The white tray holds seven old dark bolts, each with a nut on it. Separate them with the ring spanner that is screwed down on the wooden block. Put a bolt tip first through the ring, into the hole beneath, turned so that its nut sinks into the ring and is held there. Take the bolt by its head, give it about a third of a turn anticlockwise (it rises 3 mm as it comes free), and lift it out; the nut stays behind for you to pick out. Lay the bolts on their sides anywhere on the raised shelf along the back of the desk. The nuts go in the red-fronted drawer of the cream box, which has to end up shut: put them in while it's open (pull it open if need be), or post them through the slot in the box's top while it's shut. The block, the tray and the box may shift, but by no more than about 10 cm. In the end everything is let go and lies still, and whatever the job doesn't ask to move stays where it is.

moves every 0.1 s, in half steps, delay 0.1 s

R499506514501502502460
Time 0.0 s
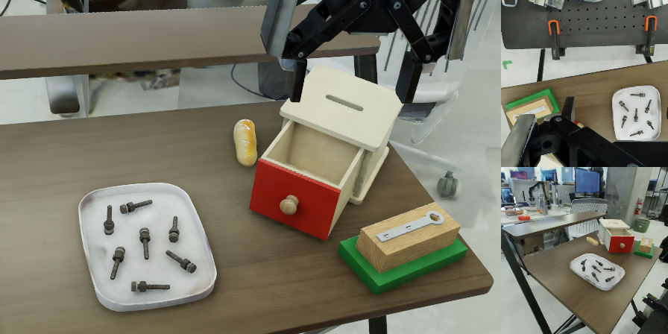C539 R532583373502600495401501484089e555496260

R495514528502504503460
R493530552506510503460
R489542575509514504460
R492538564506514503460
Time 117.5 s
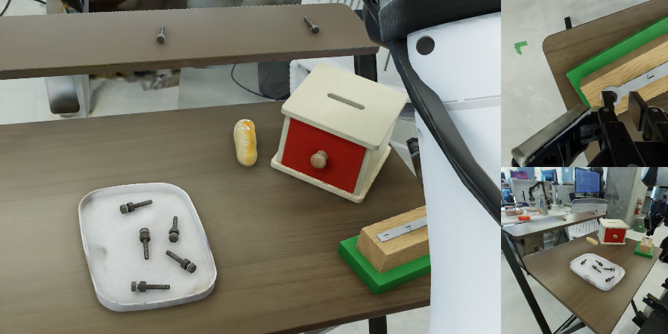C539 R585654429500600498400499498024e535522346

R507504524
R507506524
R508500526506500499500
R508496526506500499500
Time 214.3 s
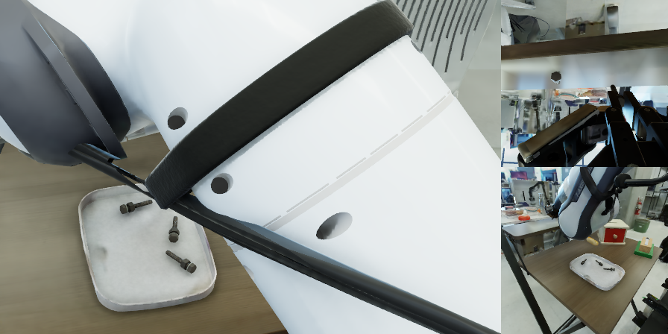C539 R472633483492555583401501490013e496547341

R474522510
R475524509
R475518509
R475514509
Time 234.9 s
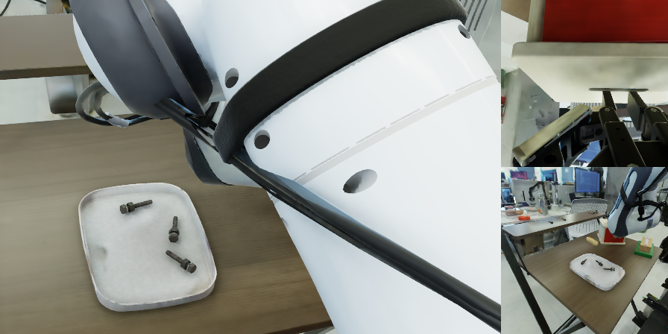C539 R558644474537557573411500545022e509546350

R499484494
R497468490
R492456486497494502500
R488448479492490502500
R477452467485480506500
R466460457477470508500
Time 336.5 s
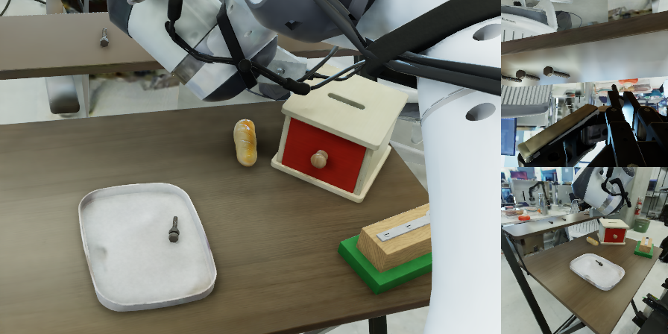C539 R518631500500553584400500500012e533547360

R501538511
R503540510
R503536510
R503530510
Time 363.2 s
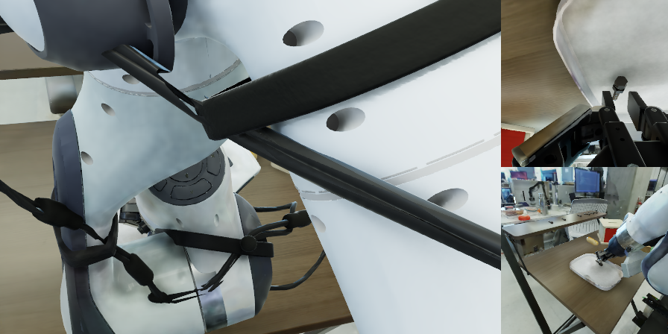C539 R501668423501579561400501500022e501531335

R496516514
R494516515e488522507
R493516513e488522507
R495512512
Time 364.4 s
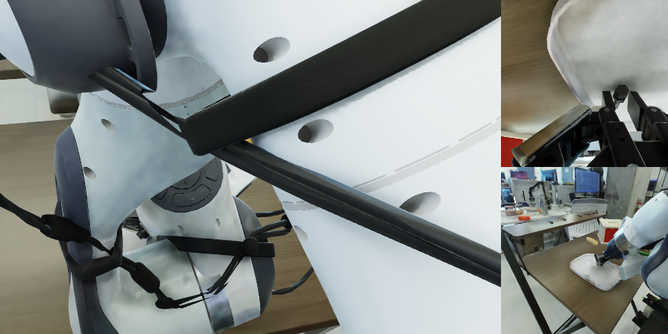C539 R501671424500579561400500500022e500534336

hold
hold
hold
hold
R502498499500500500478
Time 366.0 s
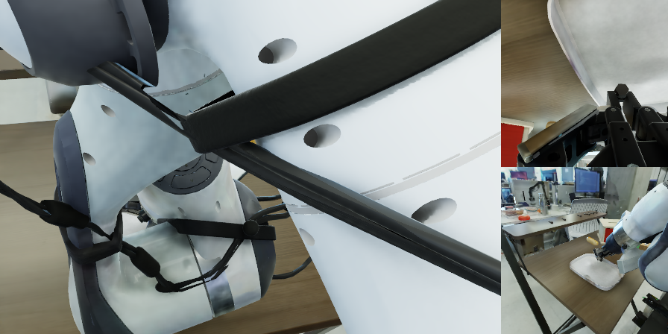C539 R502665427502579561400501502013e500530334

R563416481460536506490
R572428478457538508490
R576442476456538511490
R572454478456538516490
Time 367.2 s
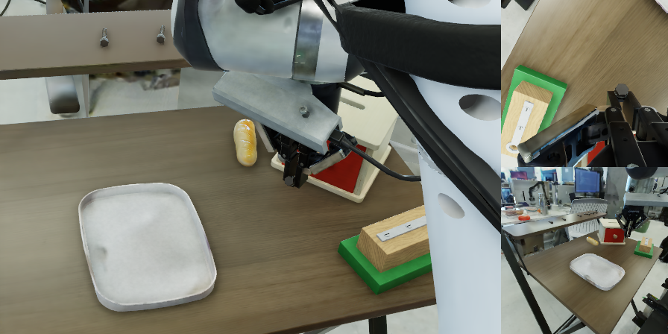C539 R539645425506600503421503561013e522511329

R548476512470540536490
R547482515472540536490
R545488518474538535490
R543492519475538537490
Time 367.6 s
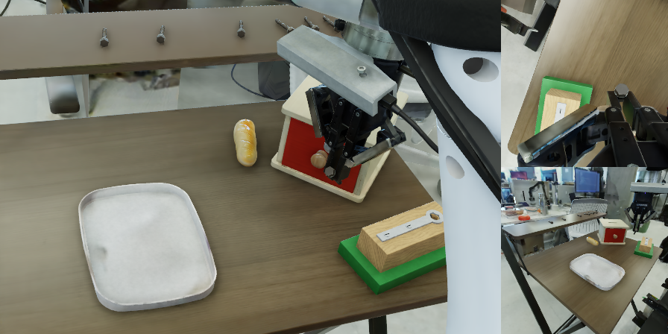C539 R549641425492599491434501575013e529512333

R544494521476538539490e563540563
R545494523479538540490
R549494525481538543490
R550492527483538544490
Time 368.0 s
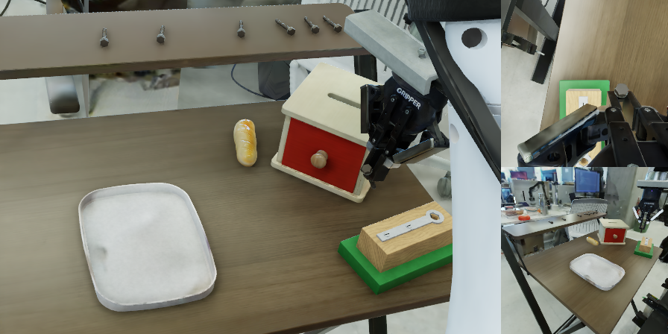C539 R560640425474595483450502587013e537516341

R552492531486538545490
R553492532486538545490
R555496533490538547490
R558498534492538546490
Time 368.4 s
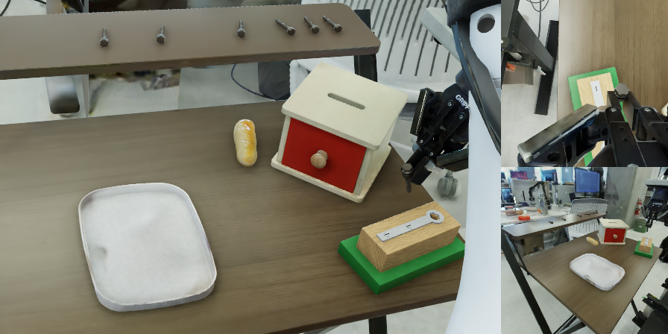C539 R572640425454587484470502595013e548522347

R558506534495536544490
R551508533498530540490
R536508535500524537490
R514514533502516531490
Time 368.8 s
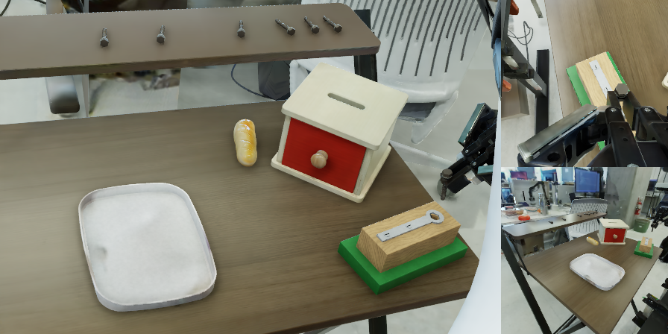C539 R585642426438578491488502599013e560530352

R498516533503512526490
R488516532503508521490
R484512529504506519490
R483502528504504516490
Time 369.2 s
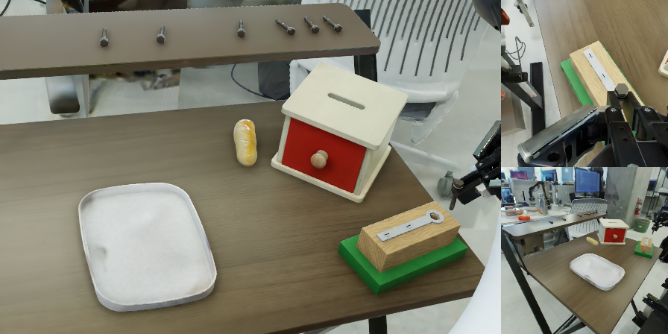C539 R589647427432573495495502600013e566536355

R484498525504504516490
R483496523506502515490
R482496521506502515490
R482500521505502513490
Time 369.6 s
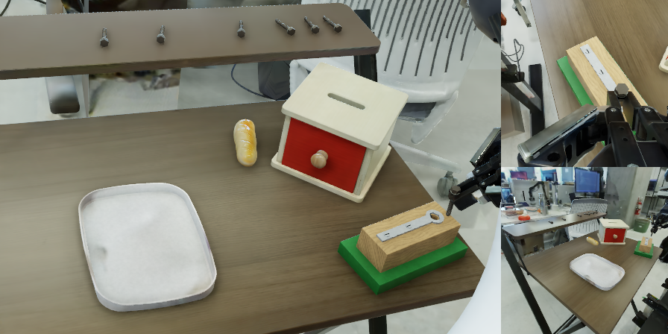C539 R589650428431572495496503600013e567538356

R482498521505500513490
R482494521507500512490
R483488523507500512490
R483484523507502512490
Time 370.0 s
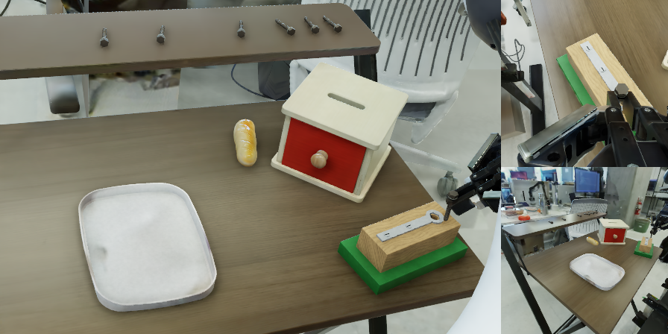C539 R589652428431572495496504600013e567539356

R485484522507502512490
R484484521507502512490
R487486517506500510490
R492490509505500509490
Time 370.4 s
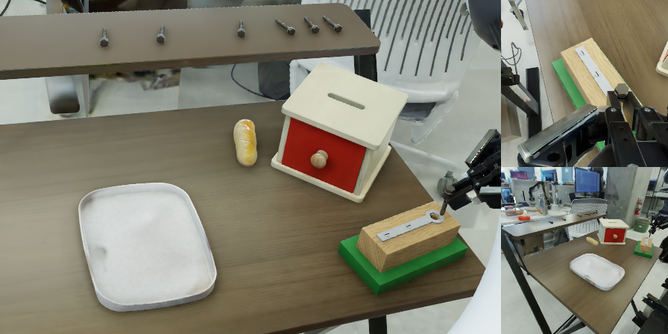C539 R587651430429570497497502600013e568540356

R496496505
hold
hold
hold
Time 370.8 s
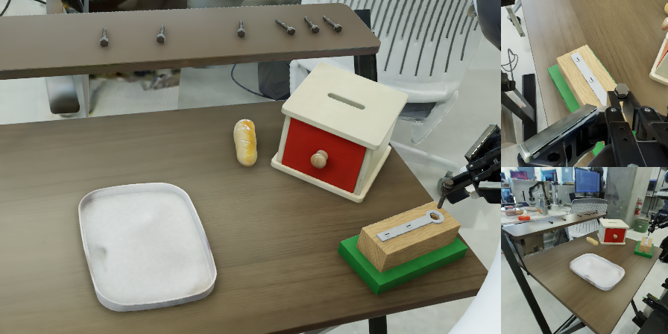C539 R587649431426568498497500600013e569540356

hold
hold
hold
hold
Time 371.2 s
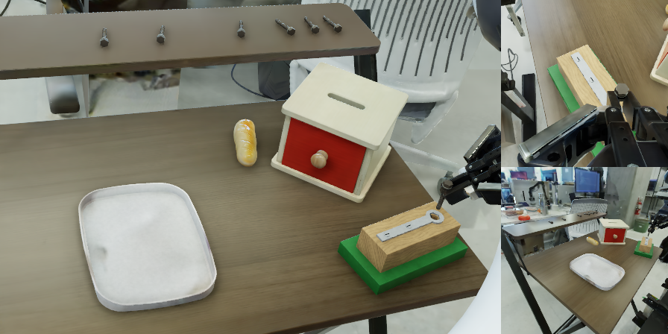C539 R587650431426568498497500600013e569540356

R499502498
R499506498
R499510498
R499512498
R497514499
R498516501
R498516501
R499516503
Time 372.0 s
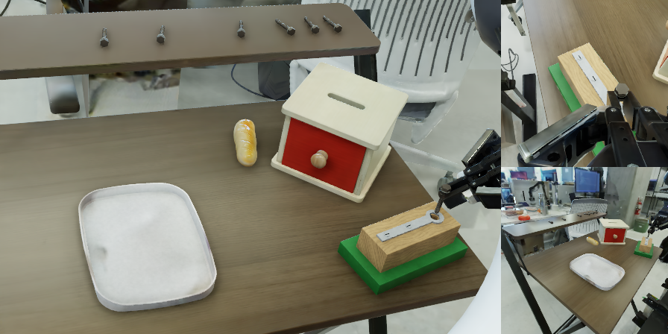C539 R586651430426567497496500600013e569541357

R502512503
R502510503
R503506505
R503506505
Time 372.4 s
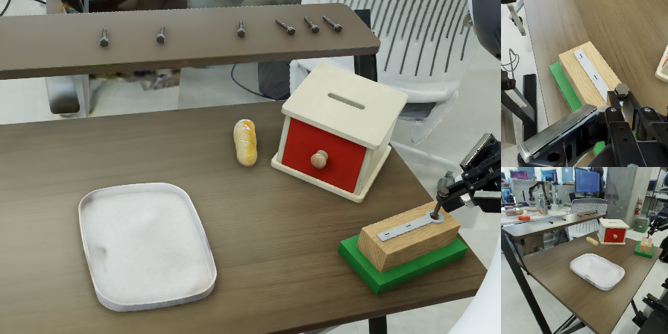C539 R586652430426567497496500600013e569542357

R503504505
R503504505
R503506505
R503506505
R502506503
R501504502
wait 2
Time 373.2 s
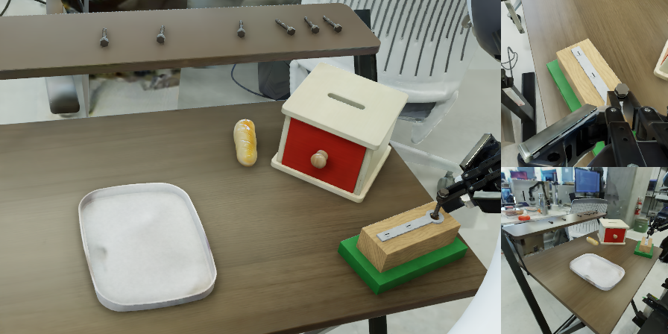C539 R586653430426568498497500600013e569542357

R500502500
R500504500
R500508500
R500510500
R500510500
R500510500
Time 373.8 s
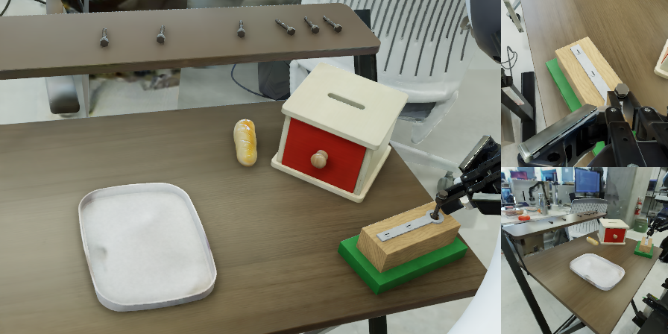C539 R586654430427568498497500600013e569543357

R501508502
R501506502
hold
hold
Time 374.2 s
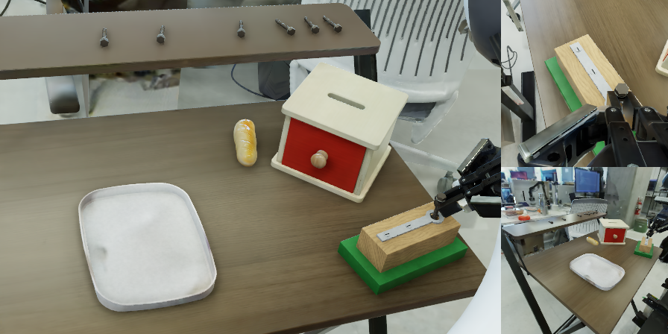C539 R586655430427568498497500600013e569543357

R501502502
R500506500
R500508500
R502510499
R502506499500500500527
R500504500500500500527
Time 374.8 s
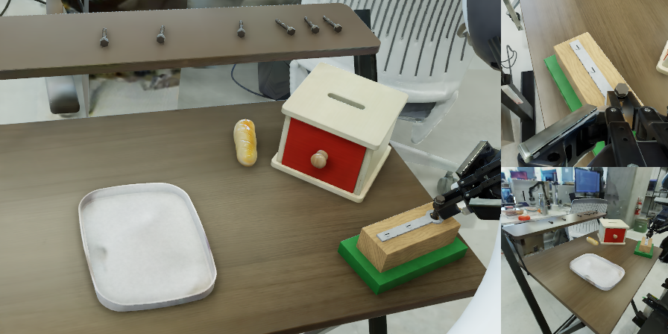C539 R586657431427568498497500600013e569544358

R500500500500500500527
R501500502500500500518
R503492501501502497509
R502484499499504494500
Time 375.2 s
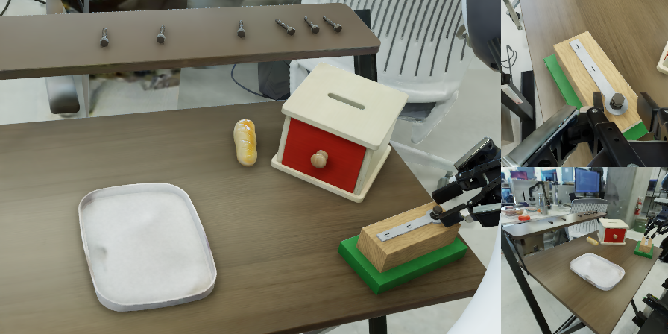C539 R586657431427568498497500600040e569544358

R499476498500510484500
R496468497498516476500
R491468492496524465500
R482470485494528460500
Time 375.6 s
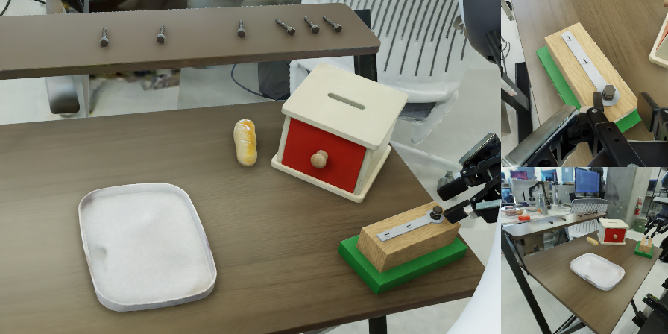C539 R589657433432574501501498600041e566541357

R477476476492530457500
R476480470492532457500
R479484466490532458500
R484484463487532457500
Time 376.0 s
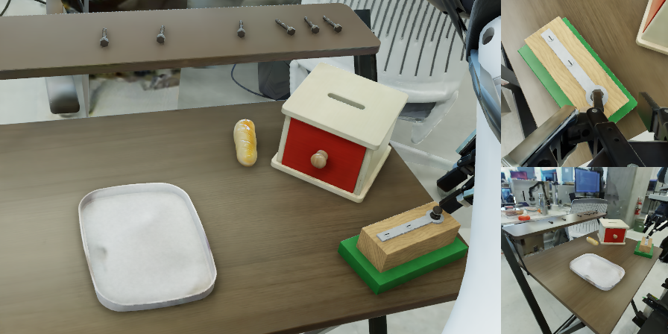C539 R588655435451587508514499599041e554532354

R487484461485532458500
R490484462484532456500
R492484465483532457500
R493484467483530457500
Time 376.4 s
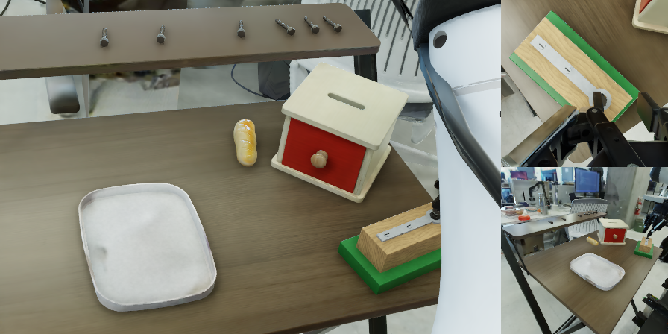C539 R587655434476597509531499595041e540527350

R495488471481530458500
R498494471478530457500
R504504475484522468500
R512512480490514478500e467510498
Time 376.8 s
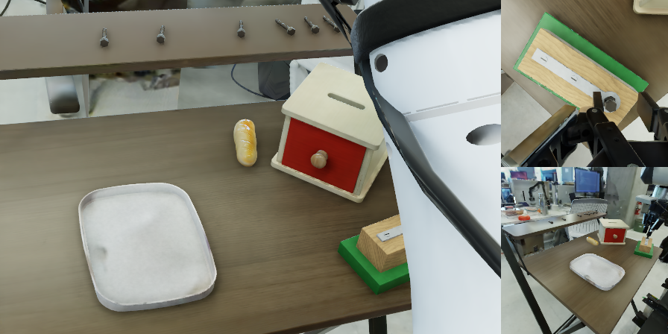C539 R584654433492600503543500590041e531526349

R517514481495508487500e487506501
R520510482495504491500
R514506485497502495500
R509500488
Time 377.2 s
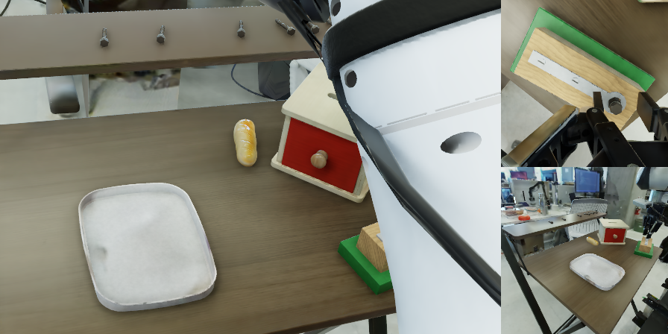C539 R585657432499600501546500589041e527529349

R506498490
R506496490
R504496491
R504496491
R504496491
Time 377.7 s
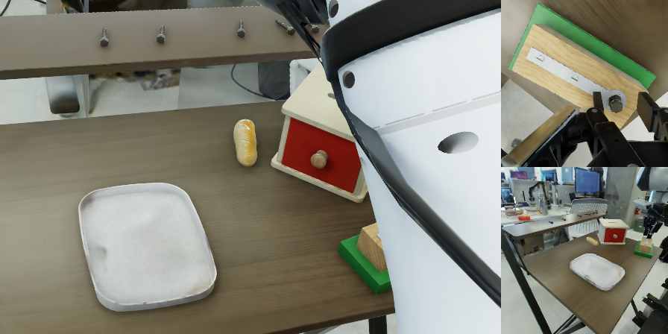C539 R586658431499600501546500589041e527529349

R501496493
R499494494
R495494496
R495494498
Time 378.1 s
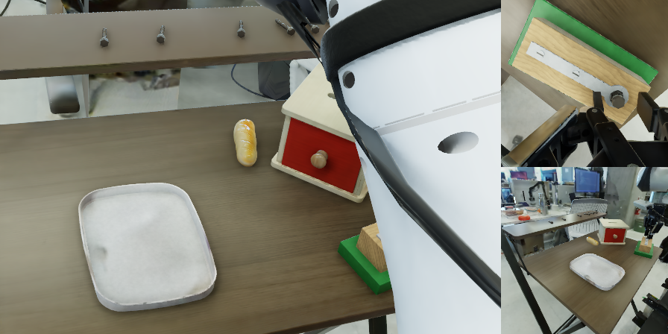C539 R587658431501600500547500588041e527529349

R495494498
R495496498
R495498498
hold
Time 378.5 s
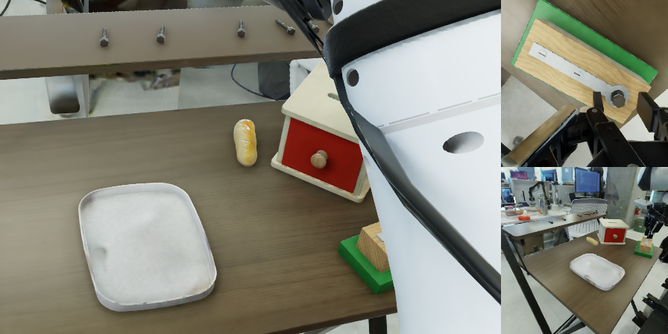C539 R586657430500600500547500588041e528528349

hold
hold
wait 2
R503500501500500500490
R503500501500500500490
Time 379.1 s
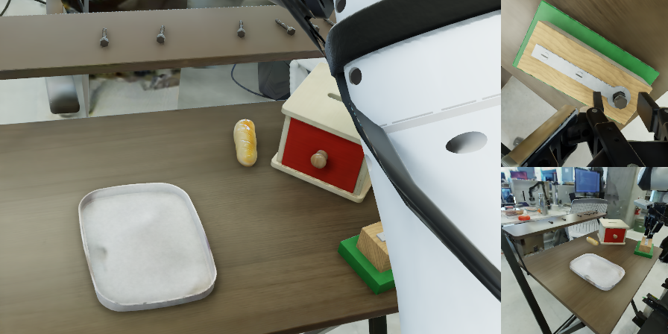C539 R586657430500600500547500588039e528528349

R503500501500500500482
R504500503500500500490
R504500503500500500473
R504498503500500500480
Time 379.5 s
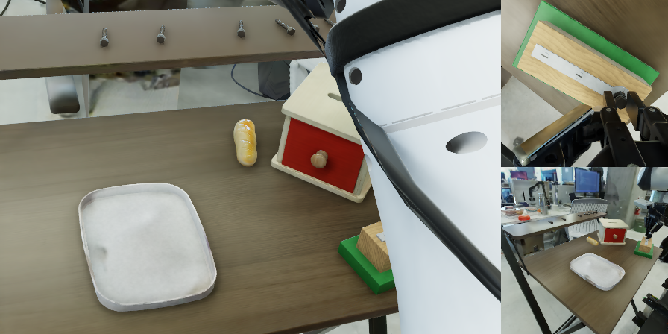C539 R586657430500600500547500588018e528528349

R504498503500500500482
R501500502498500501488
R501500502498500501488
R501500502498500501488
R501500502498484501490
R501500502498468501490
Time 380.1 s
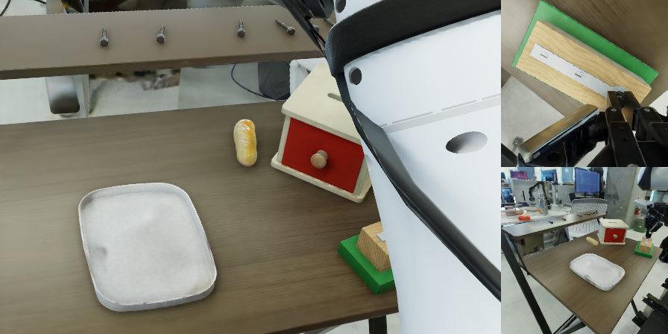C539 R586657430500600500546500589012e528528349

R501500502498446501490
R501500502500432500490
R501498502501410502490
R501498502501396502490
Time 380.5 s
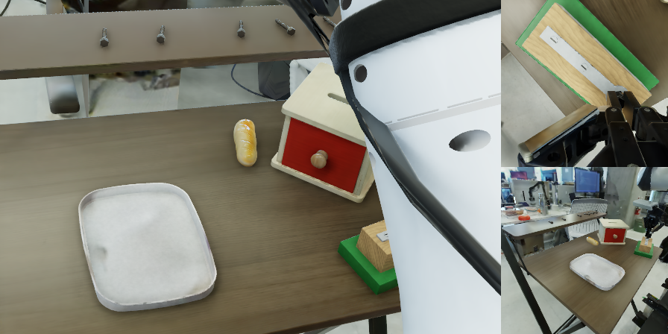C539 R586657430501600499522501598012e529527349

R500498500501374502490
R500498500502358503490
R500498500502348503490e564466487
R500496500504344503490
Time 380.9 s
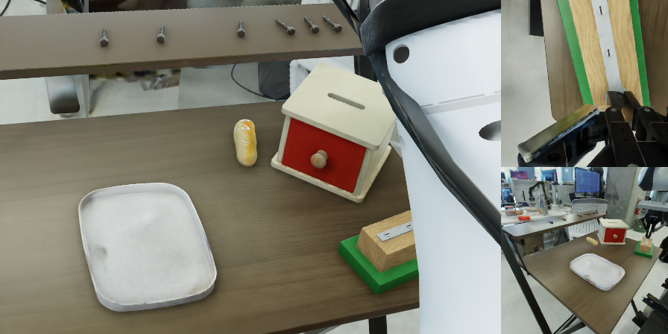C539 R586657430501600498459503591012e534525348

R500496500505342504490
R500498500505342504490
R498498501504342503490
R498500501505342502490
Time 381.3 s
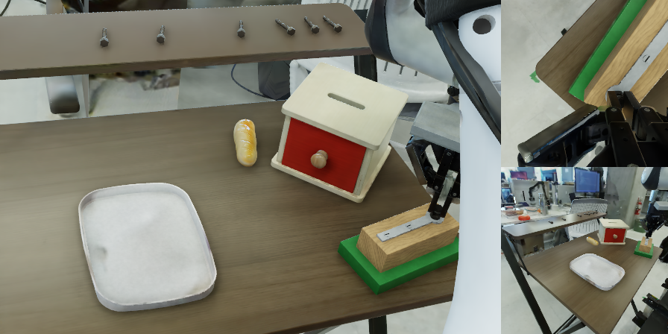C539 R586657430500600498406501533012e543521347

R498500501505388502490
R498500501505436502490
R497500499504470500490
R496500500504484500490
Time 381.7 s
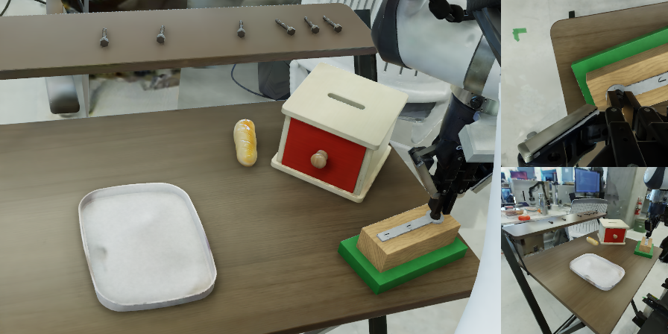C539 R586656430500600498402499481012e547520346

R497502499503492498490
R497504499504494500490
R497502499
hold
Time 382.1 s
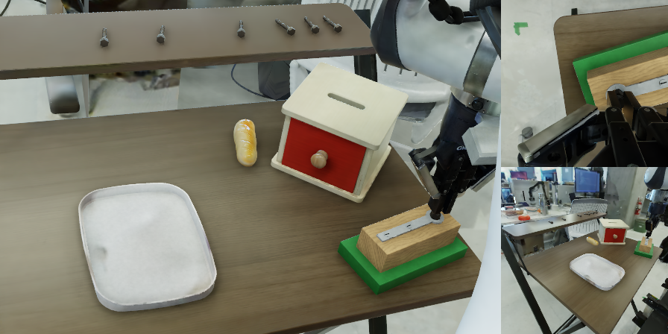C539 R586656430500600500403500475012e548519345

hold
hold
hold
hold
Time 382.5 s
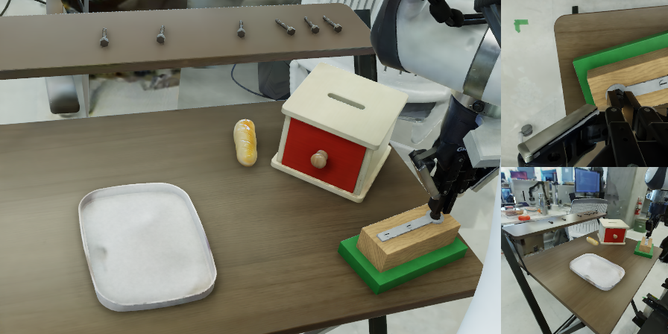C539 R586656430500600500403500475012e548519345

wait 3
R497496499
R497492499
R497484499
R497478499
R497470499
R497464499
R497456499
R497452499
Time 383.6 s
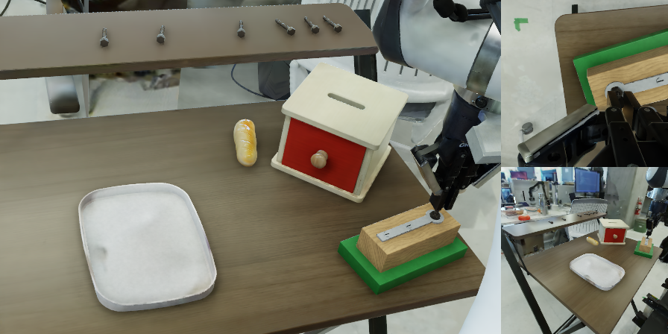C539 R586653431500600502403500475012e548517343

R497446499
R496444497
R498442497
R499442494495504498490
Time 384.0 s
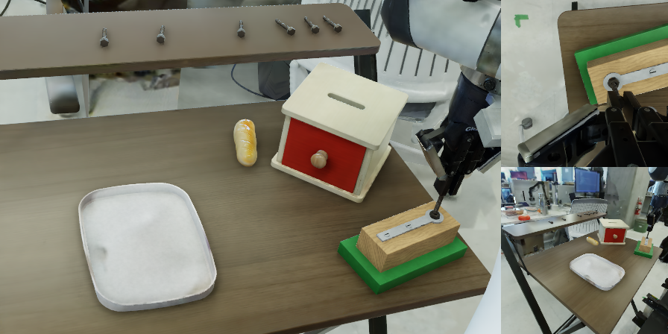C539 R586648432499600503403500474012e549514341

R500434488492504498490
R503428485492504498490
R486420503500506500490
R466414521510506501490
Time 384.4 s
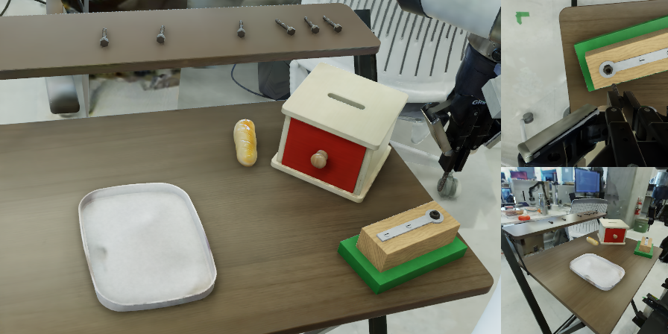C539 R585638433498600504403499474012e549511336

R446428535513508502490
R436446541515508503490
R432464546517510502490
R450484533513508502490
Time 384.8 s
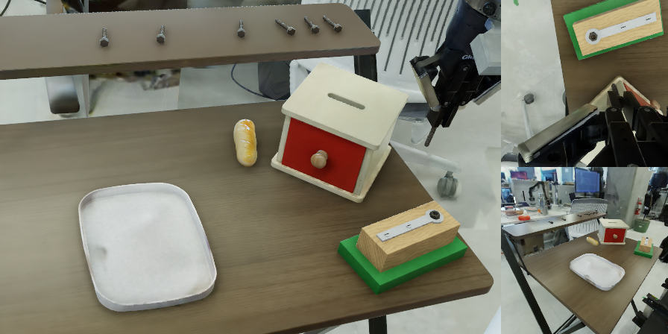C539 R577626439497599513403500475012e548507331

R449492536515508503490
R447494541518510504490
R439490551522510506490
R448494538516510505490
